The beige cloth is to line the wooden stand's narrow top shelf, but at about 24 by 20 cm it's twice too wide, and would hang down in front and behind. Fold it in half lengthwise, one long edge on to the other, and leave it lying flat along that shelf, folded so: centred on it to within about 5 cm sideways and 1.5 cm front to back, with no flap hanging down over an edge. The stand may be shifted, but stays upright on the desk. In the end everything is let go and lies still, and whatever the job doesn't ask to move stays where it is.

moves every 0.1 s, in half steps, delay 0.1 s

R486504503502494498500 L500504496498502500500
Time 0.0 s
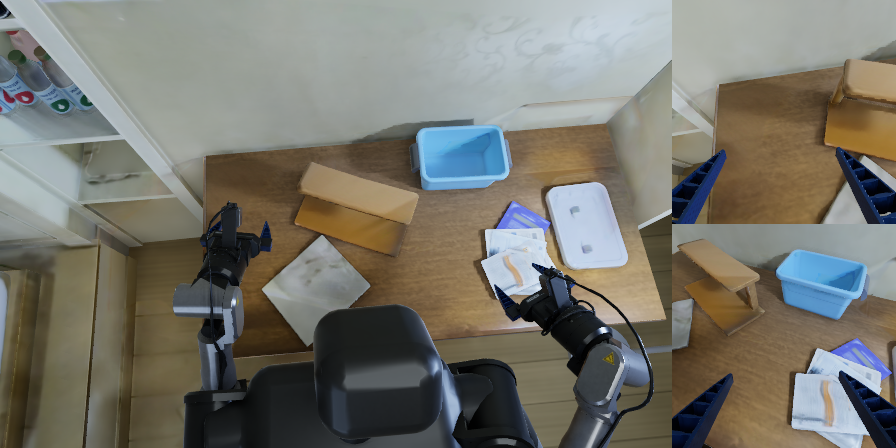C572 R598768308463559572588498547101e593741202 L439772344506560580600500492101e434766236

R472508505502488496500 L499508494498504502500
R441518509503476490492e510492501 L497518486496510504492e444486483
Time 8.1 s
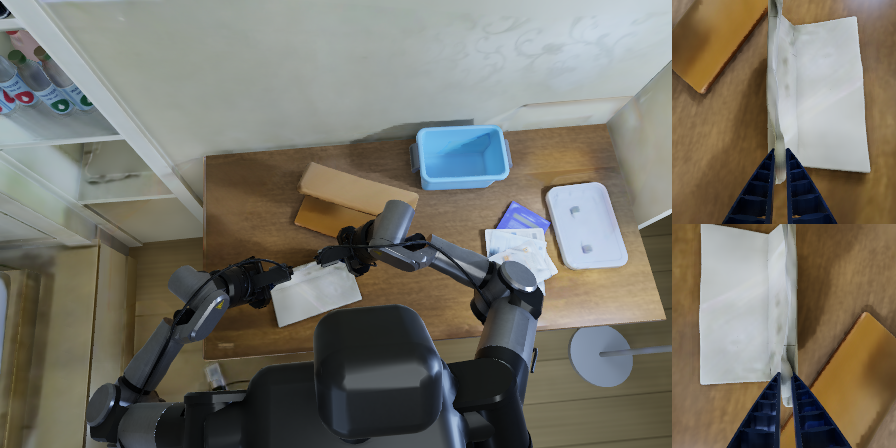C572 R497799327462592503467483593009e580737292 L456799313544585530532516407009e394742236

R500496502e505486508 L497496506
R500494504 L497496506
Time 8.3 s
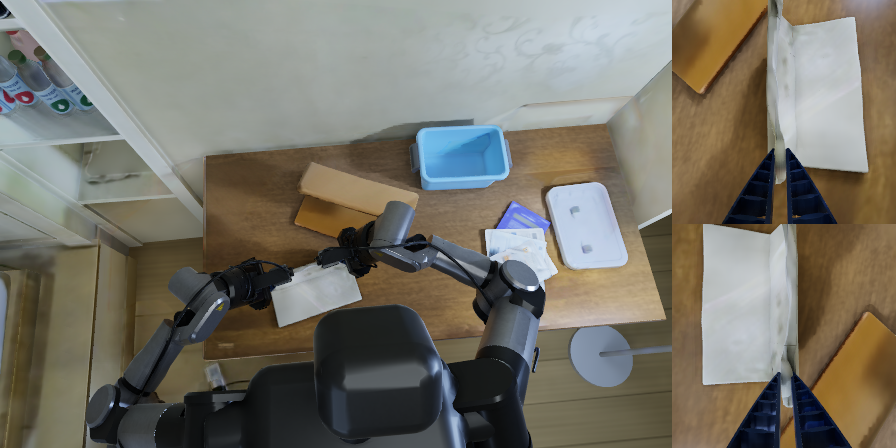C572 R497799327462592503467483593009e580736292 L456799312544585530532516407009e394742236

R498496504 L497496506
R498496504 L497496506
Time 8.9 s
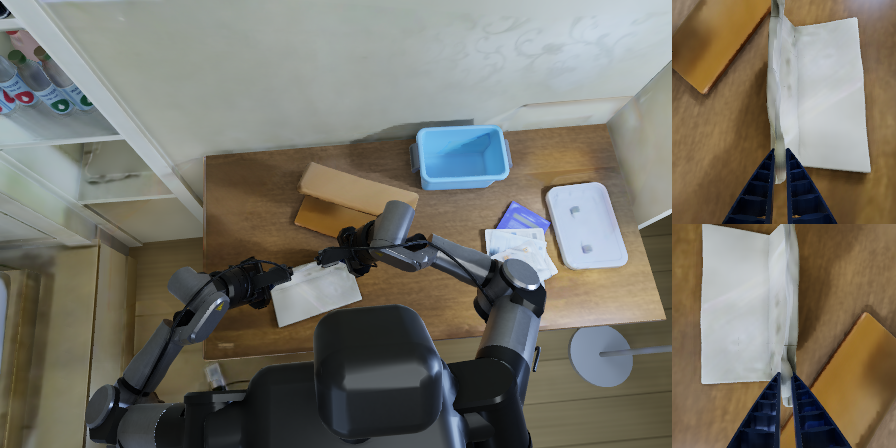C572 R497799327462592504467483593009e580736293 L456799313544584531533517407009e394742236

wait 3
R503502492504502500492 L503502492504500502491
R506504481506502501492 L505504484506500503491
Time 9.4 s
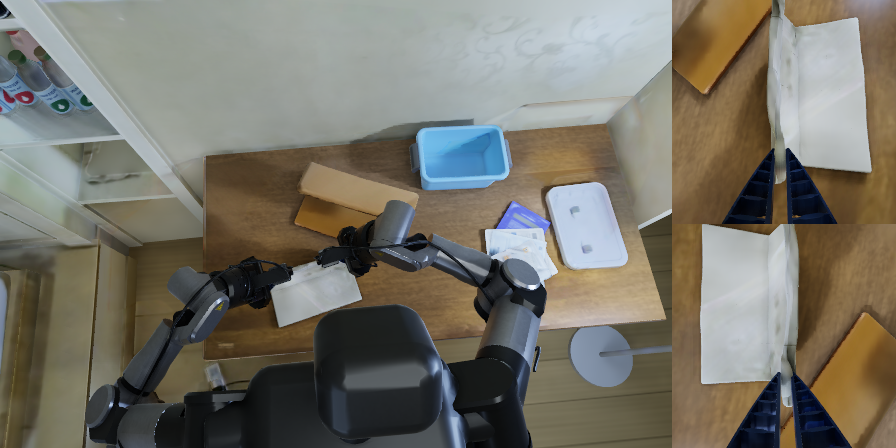C572 R497798327462592505468482593009e581736292 L456798313544584532533518407009e394742235

R512512459512500503492 L513510461512502505491
R519516444518500504492e557508459 L519514444517502507491
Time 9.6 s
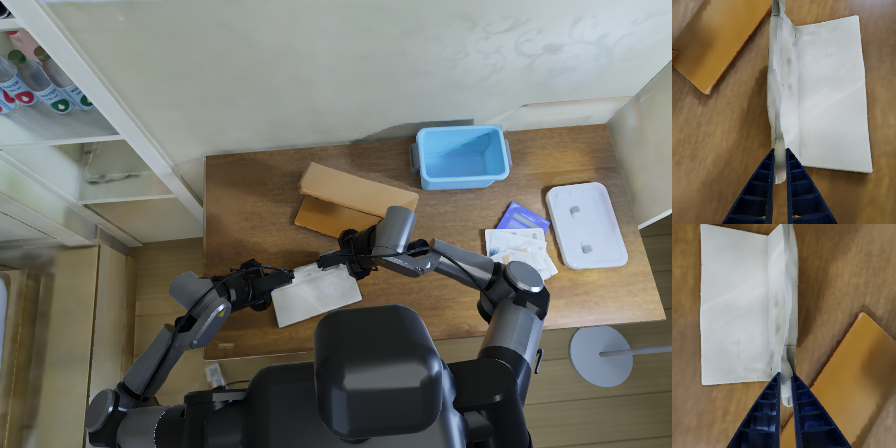C572 R497798325461592509469478592009e583736290 L456798312542583535532523408009e394742232

R523528424521500506492e563514440 L525526425519500506491
R527536419523498506492 L527532421523500506491
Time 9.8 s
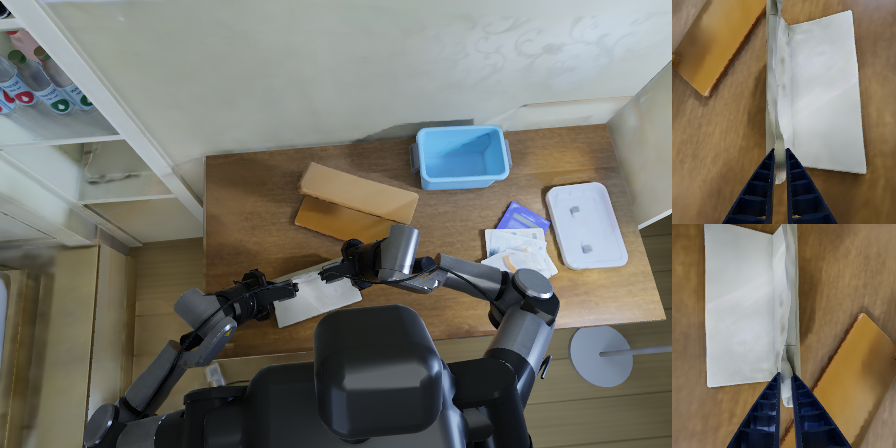C572 R499800320458589516470469590009e589738286 L458800307540582542531531410009e395743224

R525548419517498507492 L525544423516502505491
R523554426512500505492 L524552430512500503491
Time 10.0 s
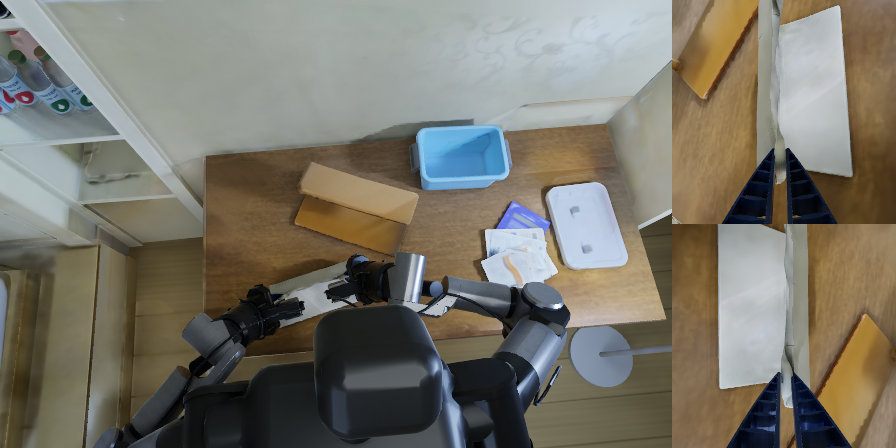C572 R501803314456586524470460587009e594740279 L460803300538579549529540413009e398743212

R519558438508500503492 L519556444510500503491
R515560446504500504492 L515560448504498502491
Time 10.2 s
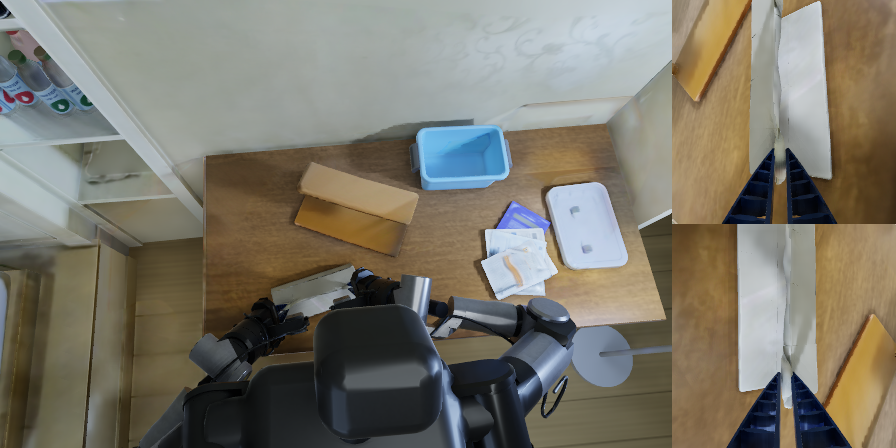C572 R503808308454584529471455584009e598743271 L462808294537576553528545415009e402743203

R511552463 L511550467
R511548469e500522452 L510542475500500500491
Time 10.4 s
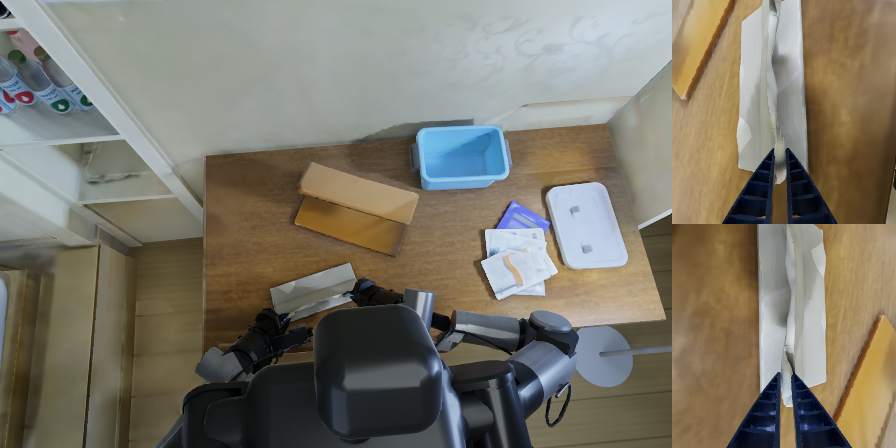C572 R504813304453583531472453583009e599745265 L463813290536576554528547416009e406743198

R504532482e497520462 L505530486e528506477
R505524484 L503522486e528506477
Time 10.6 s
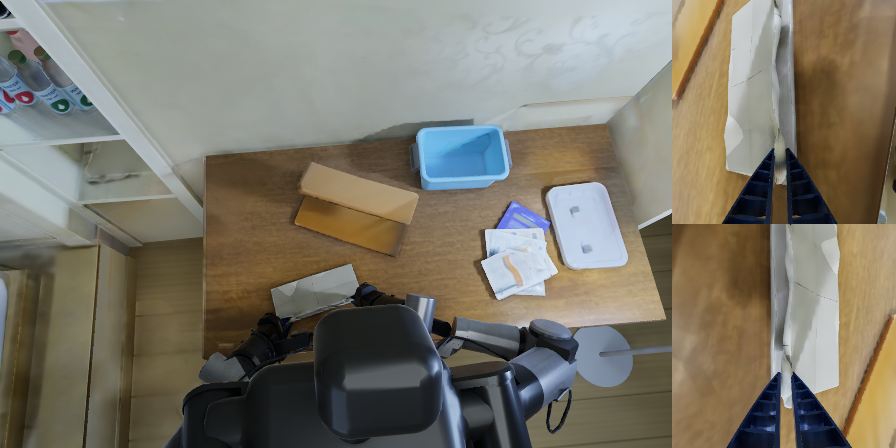C572 R505816302453583531471453583009e599746262 L464816288536575555528547416009e408743196

R501512492 L501512494
R499506494 L500506496
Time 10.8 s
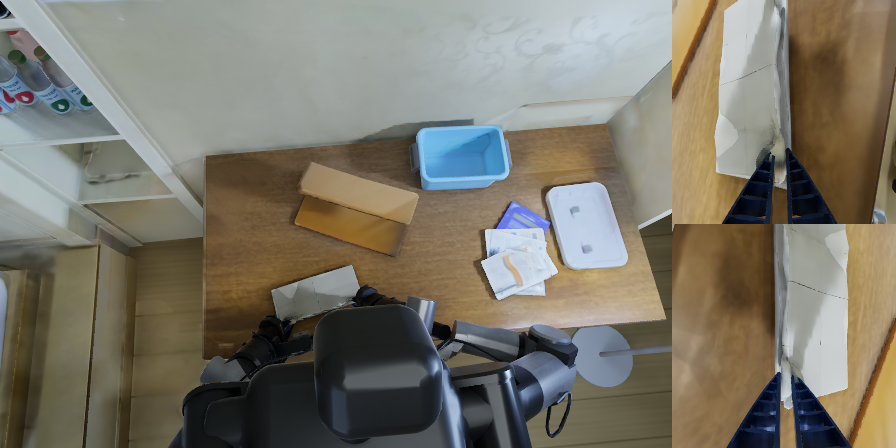C572 R505818301453583531472453584009e599747260 L464818287536576554528547416009e410744195

R500504496
R500504496
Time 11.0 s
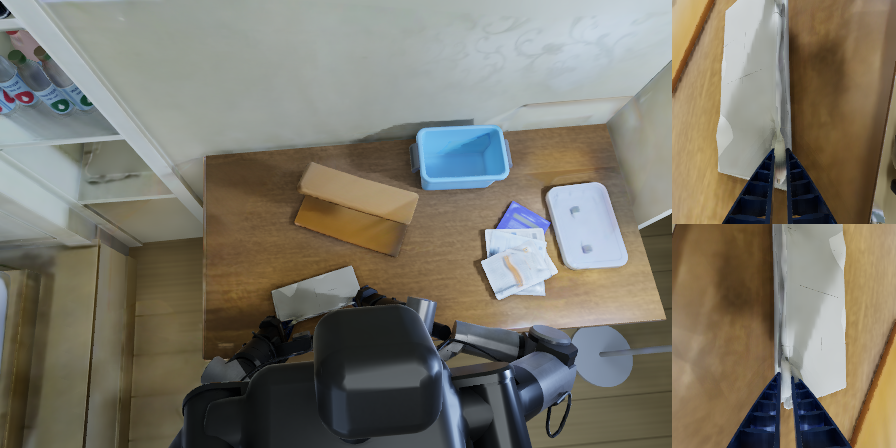C572 R506818301453583531472453584009e599747259 L464818287536576554528547416009e411744194

R500504496
R500504496
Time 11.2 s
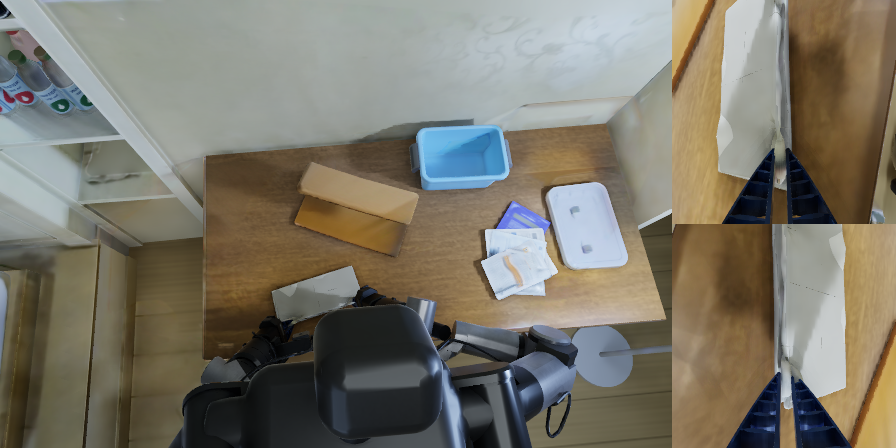C572 R505818301453583531472453584009e599747259 L464818287536576554528547416009e411744194

R500502496
hold
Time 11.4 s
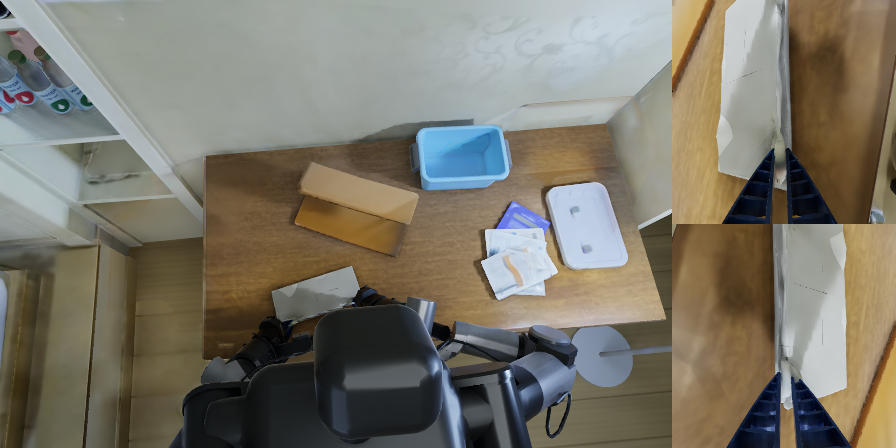C572 R505819301453583530472453584009e599747259 L464819287536576554528547416009e411744194

R500500500496498502532 L498500502498500498531
R500498500492498505532 L498498502494500499531
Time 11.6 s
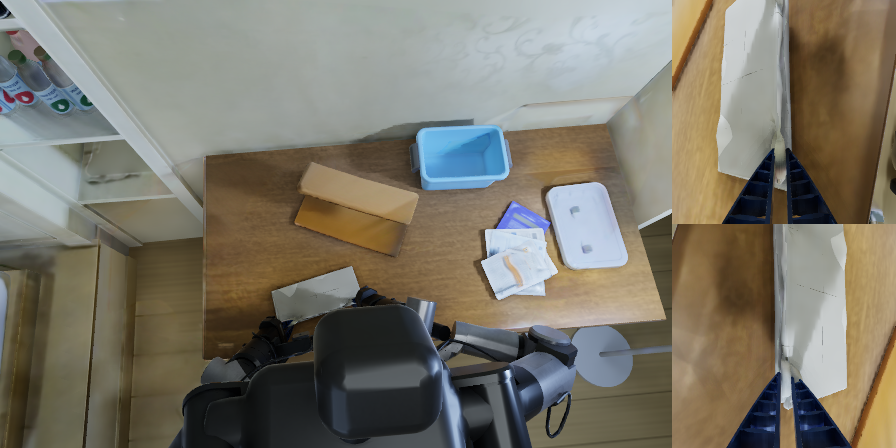C572 R505819300453583530472454584012e599747260 L464819287536576554528546416012e411744194

R499494508487494509524 L498494504488500497524
R495490510479492514506 L501490506484500495506
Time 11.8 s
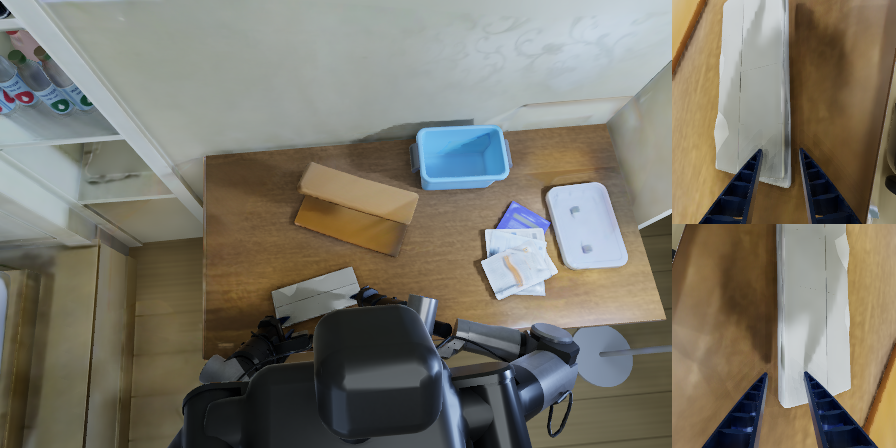C572 R506819300451584525471457586037e600746261 L463819287536578551529543414036e410744196

R500490518481494514500 L497488510488500497500
R499490514485494511500 L499490508490502497500
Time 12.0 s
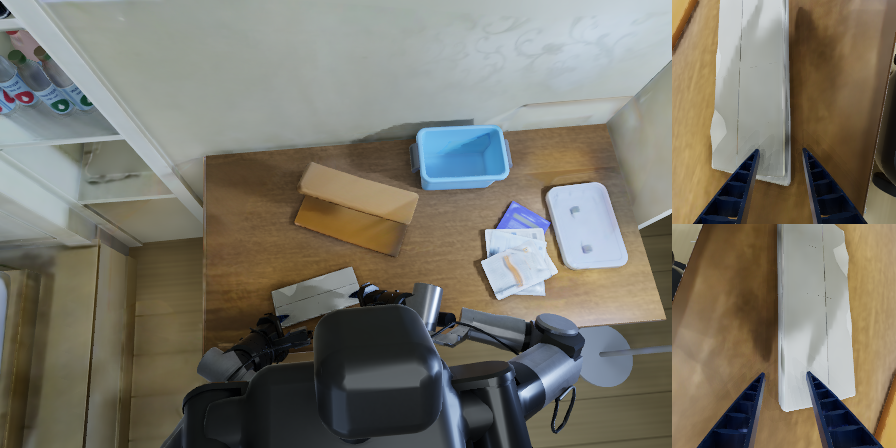C572 R505818300446583517471463588039e602742266 L463819287537580547529538412039e408745199

R501494508492498505500 L502494504494502497500
R499496508 L503494506e502504504
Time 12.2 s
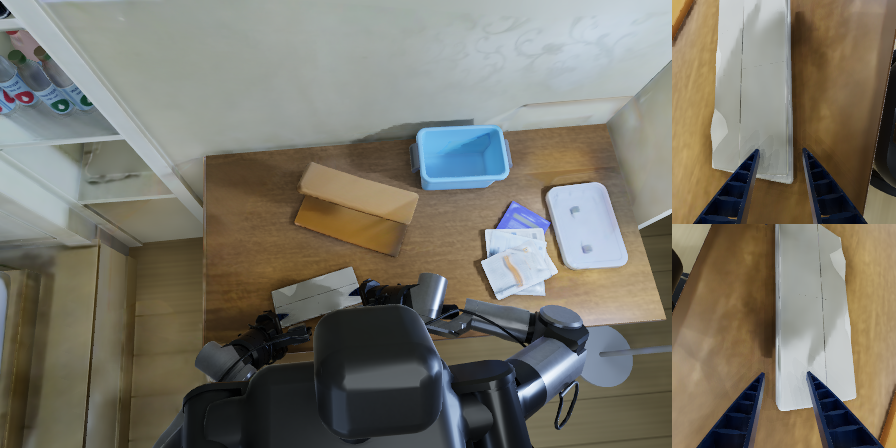C572 R506818301444582513470466589040e603739269 L463818288538581544529534411039e406745201

R496496500 L504498500e508504497
R494494501 L504498500
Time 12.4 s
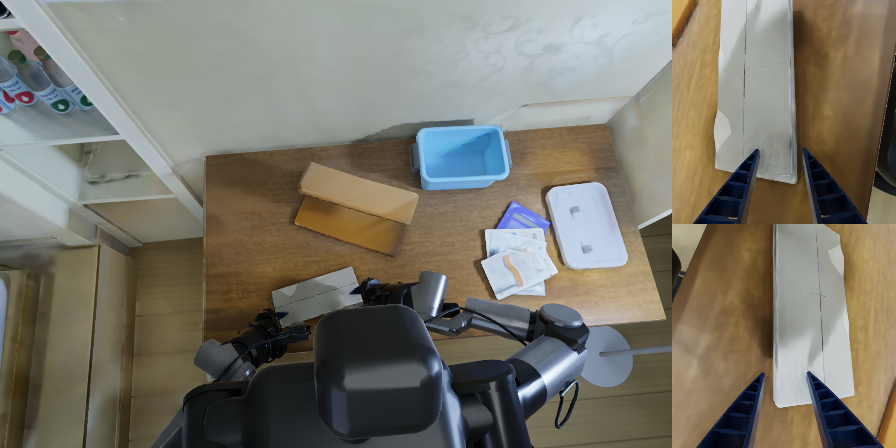C572 R506818302444582513470466589040e603739269 L463818288538581544529534411039e406746202

R494496501 L504498498
R494496501 L504498500
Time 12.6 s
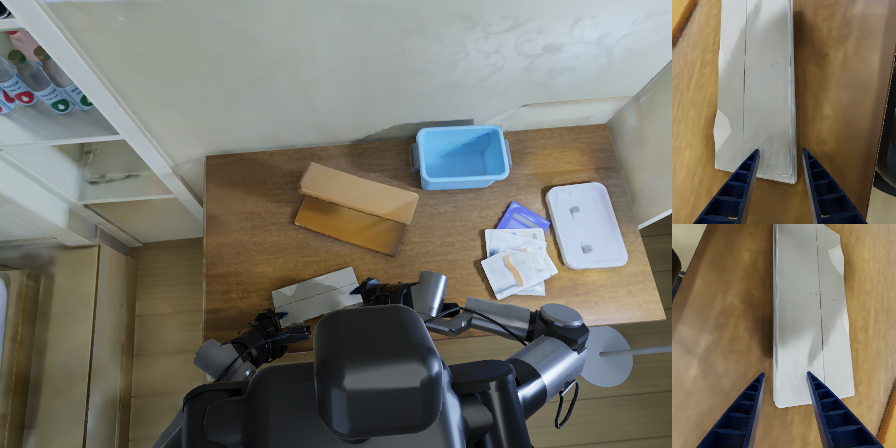C572 R506818302444582513470466589040e603739269 L463818288538581544529534411039e407746202

R496496500 L504498500
hold
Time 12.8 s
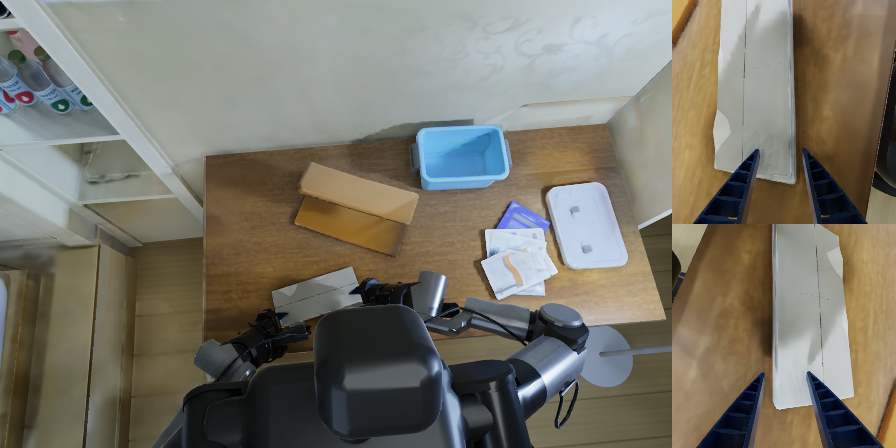C572 R505818302444582512471466589040e603739269 L463818288538581544529534411039e407746202

hold
hold
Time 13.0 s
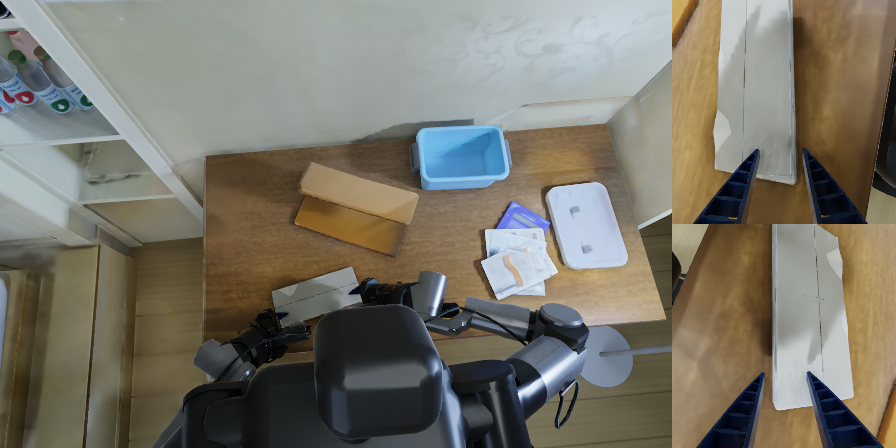C572 R505818302444582512471466589040e603739269 L463818288539581544529534411039e407746202

hold
R500506498 L504506500
R500512498 L506514499
R500518496 L504520500
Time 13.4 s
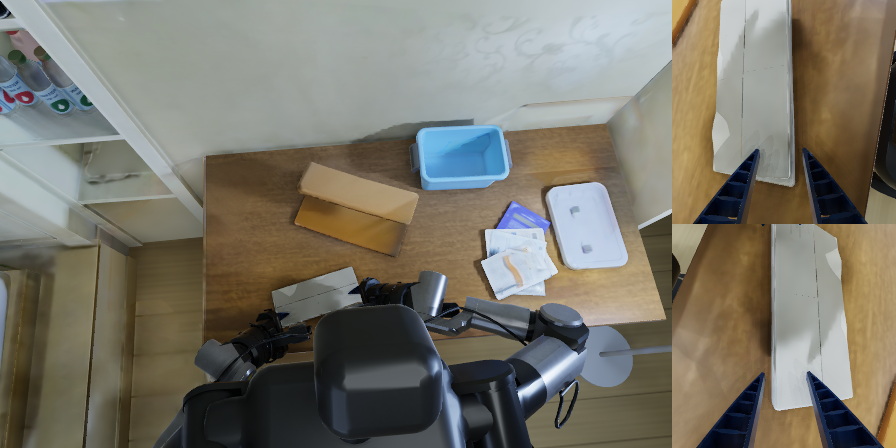C572 R505818302443581513471466589040e603739269 L464818288539581543529534411039e407746202

R499522494 L502520500
R499520494 L500516502
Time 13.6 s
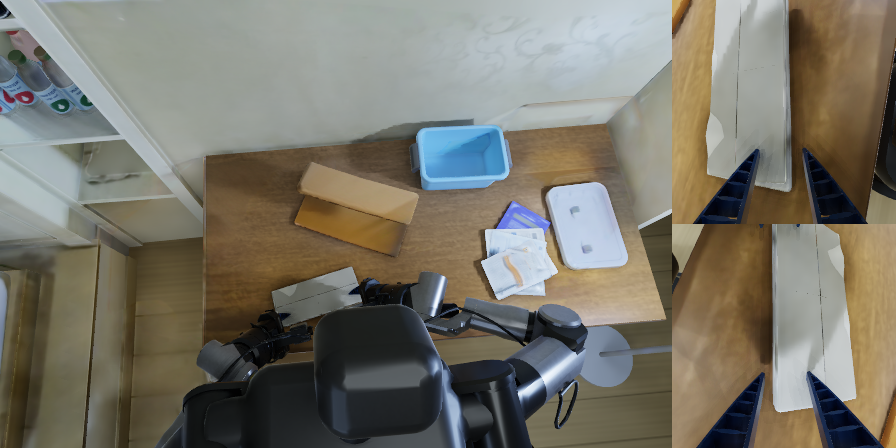C572 R505820302443581513471466589040e602740269 L464820288539581543529534411039e408747202

R502516496 L500514502
R500508496500500500460 L498508500500500502460
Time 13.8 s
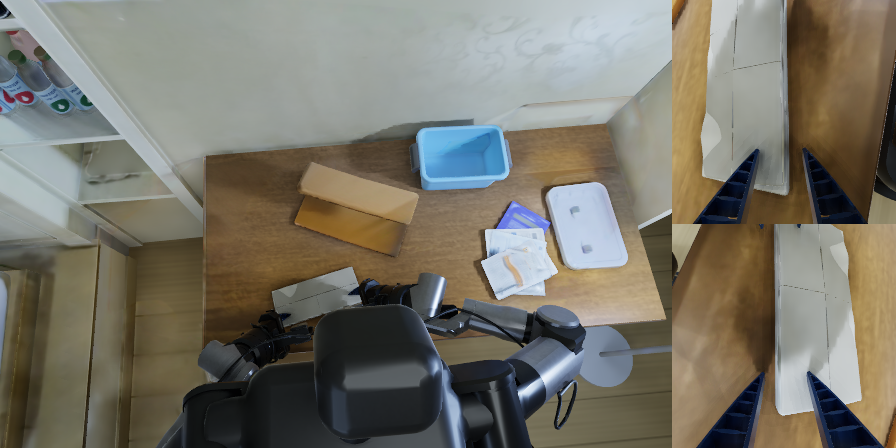C572 R505821302443581513471466589040e602740269 L464821288539581543529534411039e408747202

R502506496500500500460 L498504500500500502460
R501506494498500500474 L500504498500500500474
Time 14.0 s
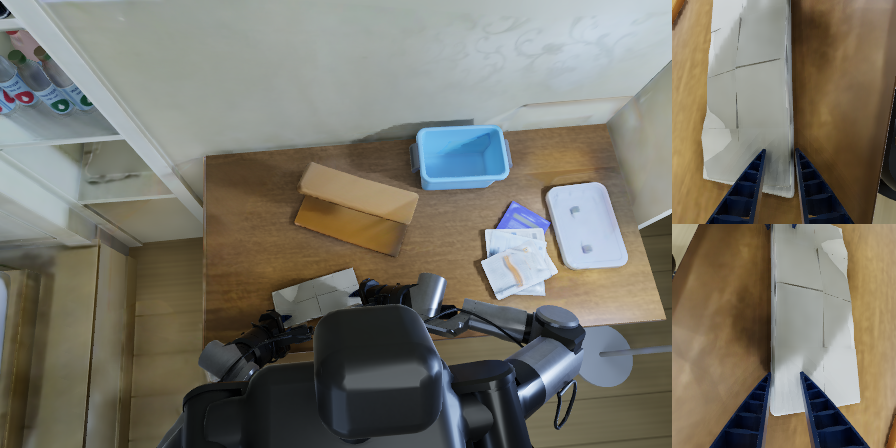C572 R505821302443581513471465589018e602741268 L464822288539581544529534411018e408747202

R504506496498500498491 L498506496500500500490
R504506496500500498492 L498504496498500502491
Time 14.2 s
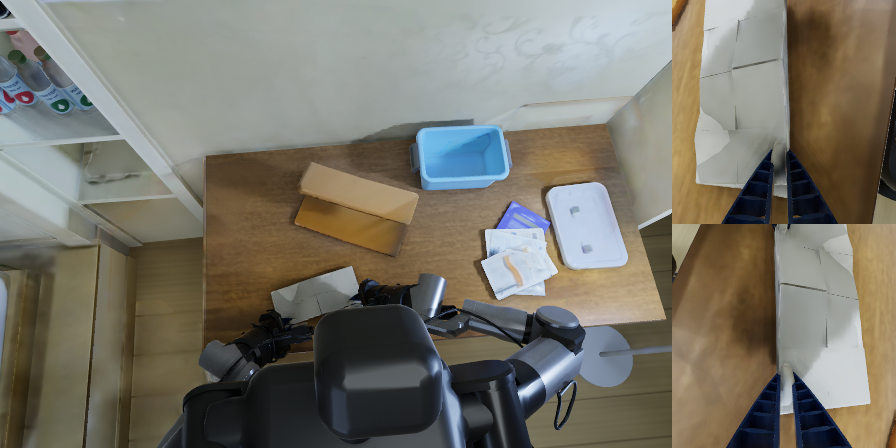C572 R505821302443581513471465589009e602741268 L464822288539581544529535411009e408747202

R504504496500500498492 L498504496498500502491
R504504496 L498504498
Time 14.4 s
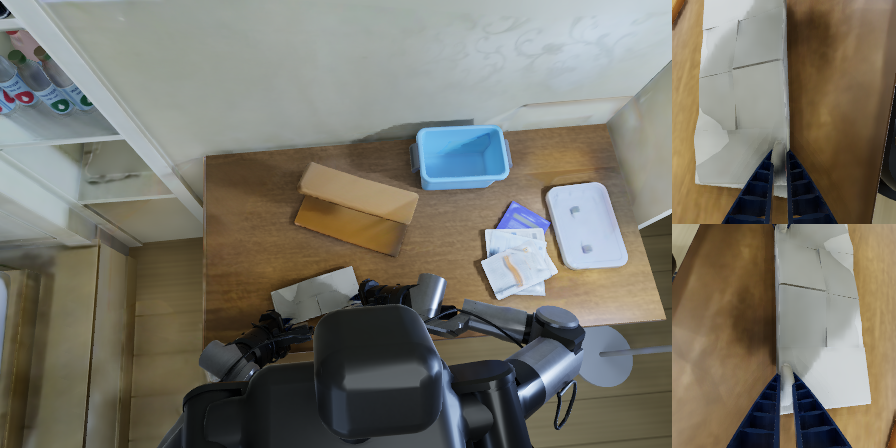C572 R505822302443581513471465589009e602741268 L464822288539581544529534411009e408747202

R502504498 L498504498
R502504498
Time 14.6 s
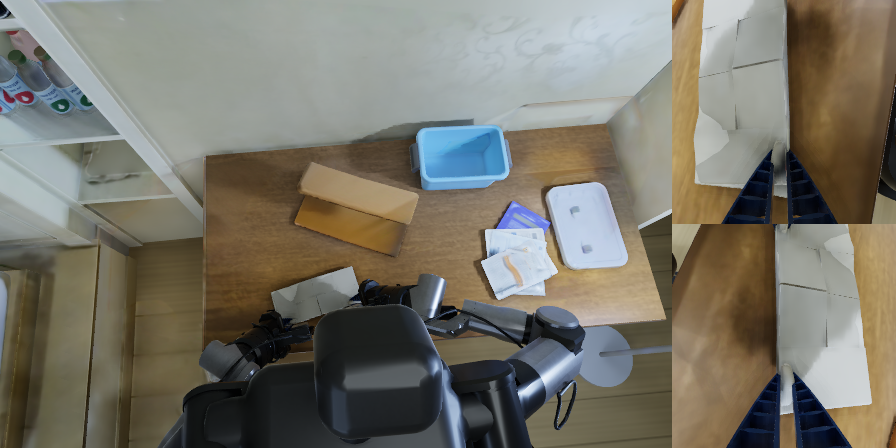C572 R505822301443581513471465589009e602741268 L464822288539581544529534411009e409748202

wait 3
R502492502 L498494502
R505484506500502500492 L501484508500502500491
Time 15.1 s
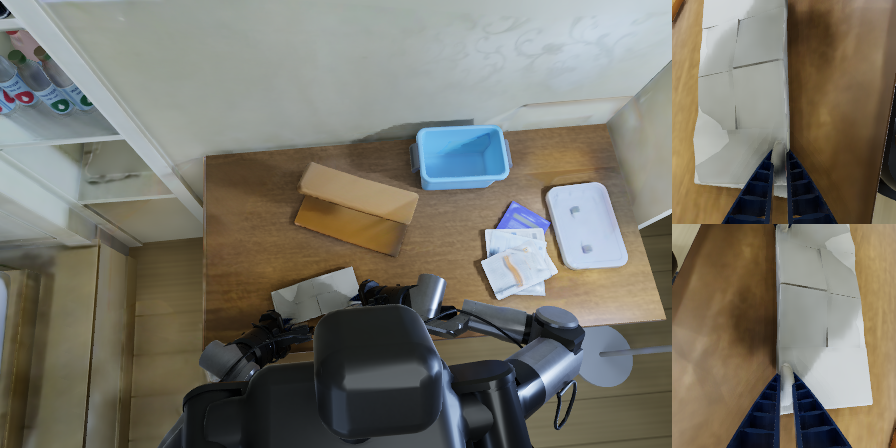C572 R505822301443581513471466589009e602741268 L464822288538581544529534411009e409748202

R507464513502506502492 L502464520502506500491
R508446521504508502492 L503444534504508502491
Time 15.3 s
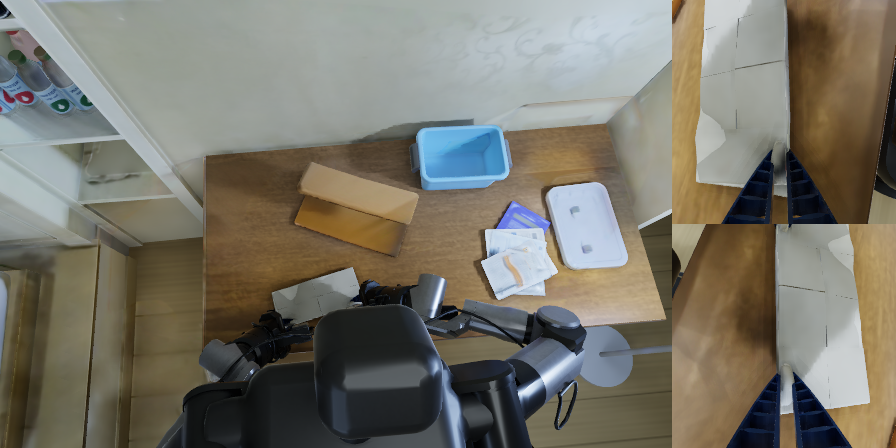C572 R506820301444582513472467590009e602740268 L465820288539582542528533410009e408748203

R511426533506510501492 L504424550508510501491
R514412539508512501492 L507412558508512501491
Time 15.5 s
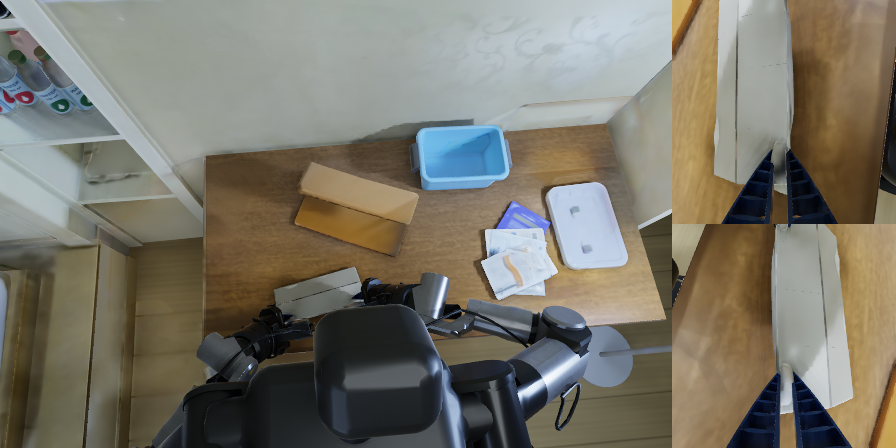C572 R507815302444582515475466591009e604738268 L465815291540582542525534409009e405748207

R514400547510516503492 L510402571508516501491
R519396551510518503492e520474496 L513394581510520501491
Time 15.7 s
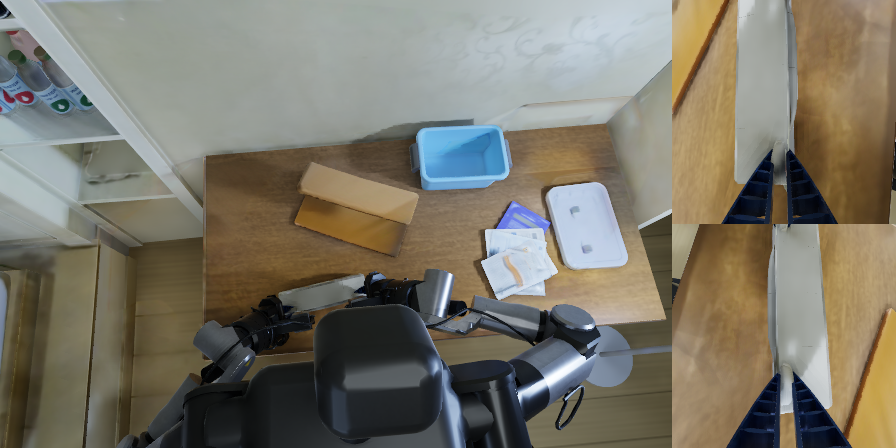C572 R508806305445581519480465591009e606735268 L466807296542581541521535409009e403748214

R519388557510520503492e516474501 L514386591512522501491
R521386556510522503492 L517382595514522501491
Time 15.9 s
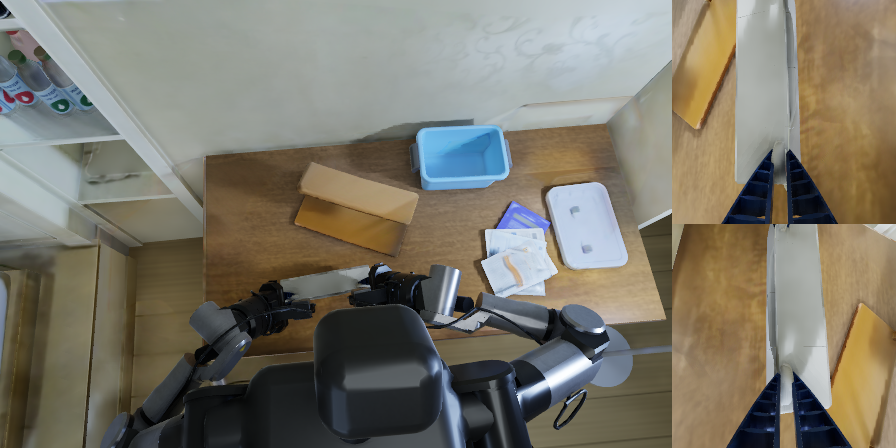C572 R510796310446580525486463592009e608732268 L468797303545580539514537408009e399748225

R522392564514524501492 L520392607514524501491
R522400568514528501492 L522402614514528501491e483442644
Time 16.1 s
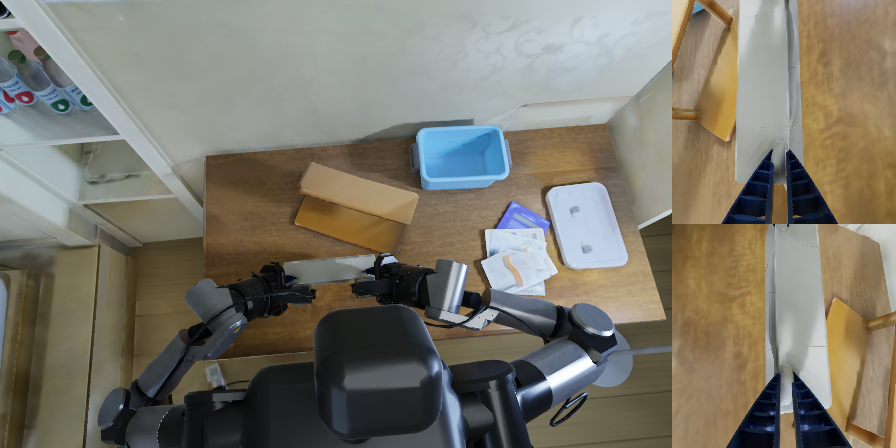C572 R513786315448580531494461592009e610729269 L470786312548579538506540408009e397745238

R525418576516532501492 L528418630516532501491e497434643
R526432584518534500492 L531432640516536501491
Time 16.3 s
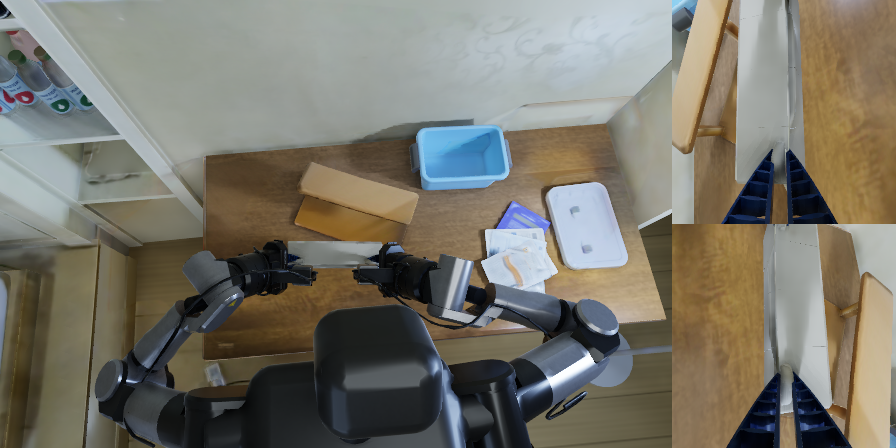C572 R516778322452578540504457590009e610727272 L472778323552578535496544410009e397741252

R528452590516532499492 L537452643514532499491
R529462594514530499492 L541462643514528499491
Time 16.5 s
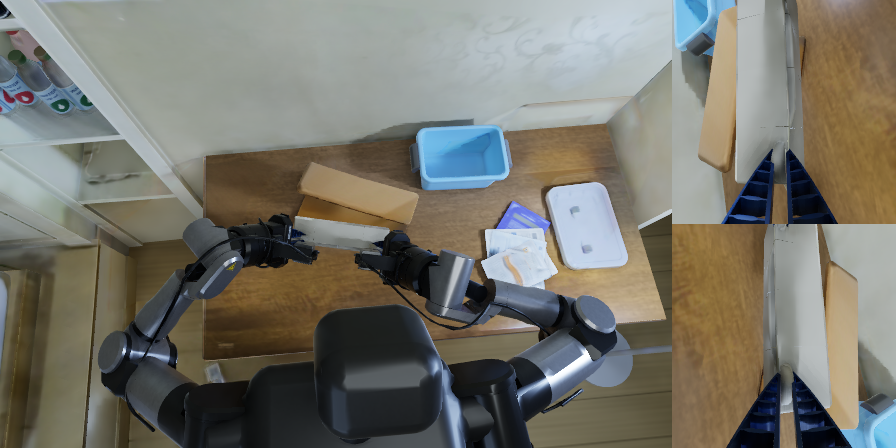C572 R519772330458576549515452587009e608728274 L476772337557576532484548414009e400736265

R531476598512524497492 L542476631510522497491
R531482600510516497492 L539480623508514497491e574456590
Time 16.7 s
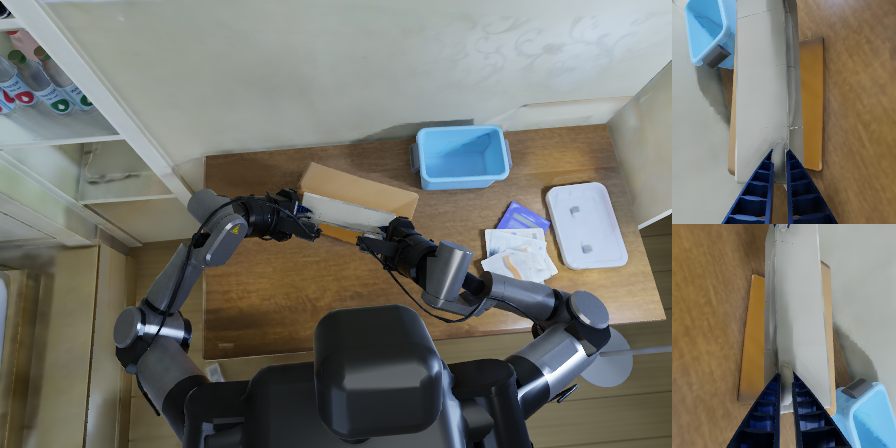C572 R522770339464575556523449583009e606728277 L480770351561574529476552418009e407733276

R528490592508508499492 L533490599506504497491e564460567
R525494580506502499492 L528492584506500499491
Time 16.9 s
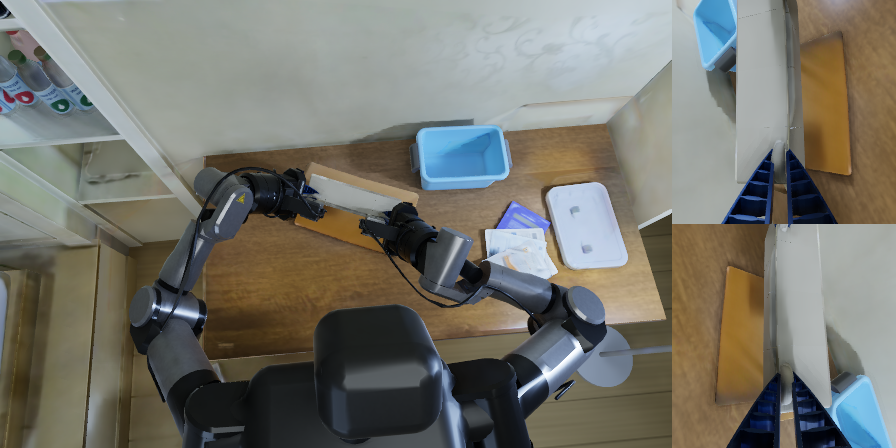C572 R525769348468574559526446580009e604728279 L483770362562573528473553420009e414730284

R519496557 L519496557
R514492541504502500492 L516492539504500498491
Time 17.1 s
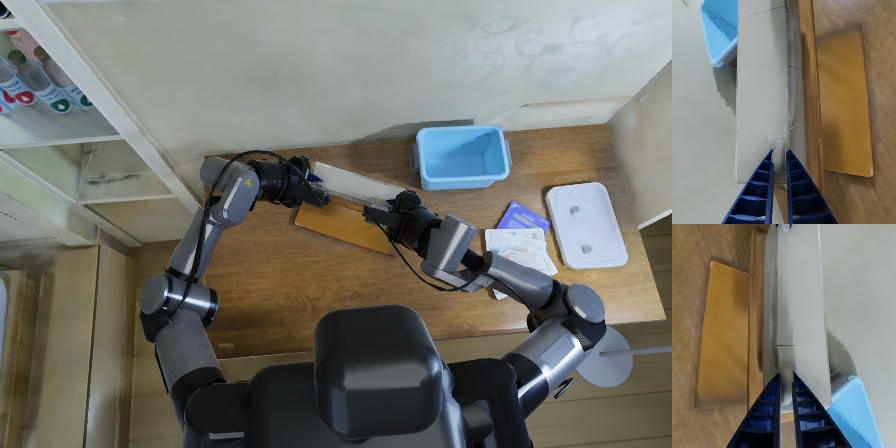C572 R527770355468573560526446580009e604727280 L486770369562573528473554421009e420727289

R506492522 L508492521
R501494510 L503492510
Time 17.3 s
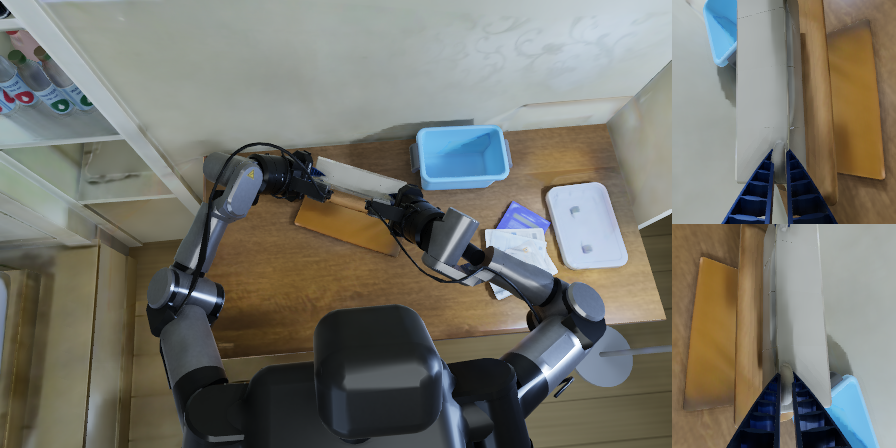C572 R528770358469573561526445579009e604727280 L487770372563572529473555421009e422726290

R498492504 L501490506
R498492504 L501490506
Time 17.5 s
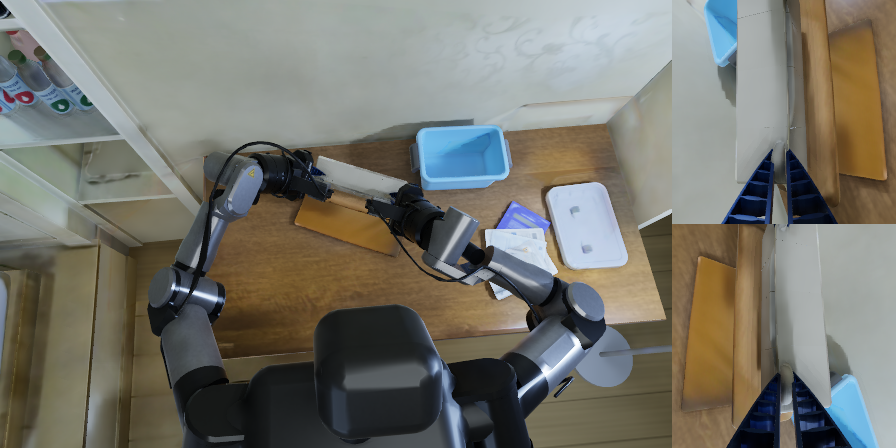C572 R528770358469573561526445579009e604727280 L487770372563572529473555421009e423726291

R498492504 L501490506
R498492504 L500492504
R498494504 L500494504
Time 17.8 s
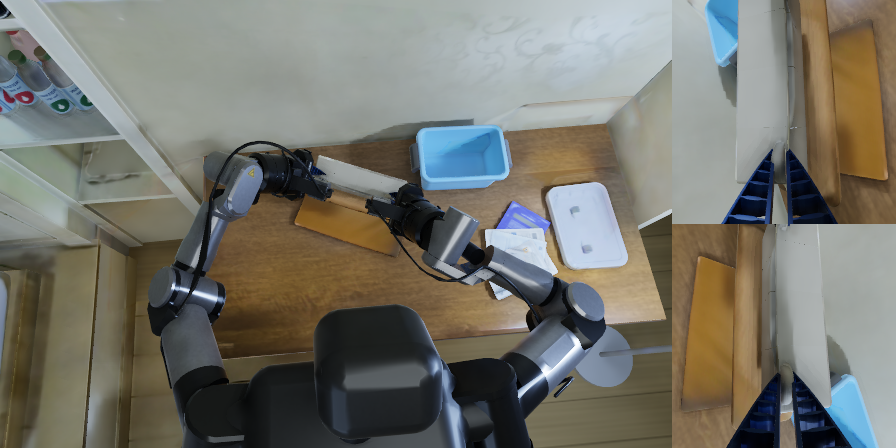C572 R528770359469573561526445579009e604727280 L487770373563572529473555421009e423725291

R498496502 L500496502
hold
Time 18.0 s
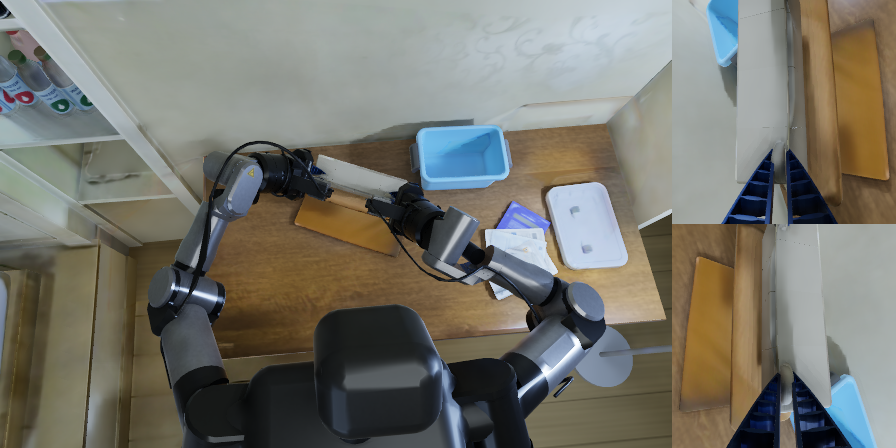C572 R528769359469572561526445579009e604727281 L487769373563572529473556421009e423725291

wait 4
R500504500 L500504500
R500510500 L500510500
